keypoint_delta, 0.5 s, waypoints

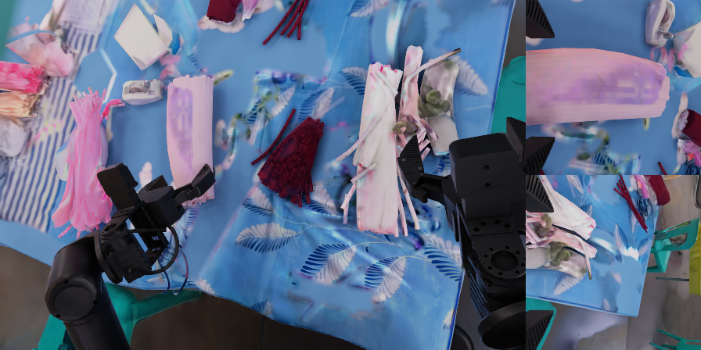R 47 565 179, -7 59 81, 100 1 8, 108. L -465 662 185, -8 76 64, 99 0 13, 108. Camera 720, -39 89 22, 92 40 0

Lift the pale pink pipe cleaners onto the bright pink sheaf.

L501530498500502499500501499
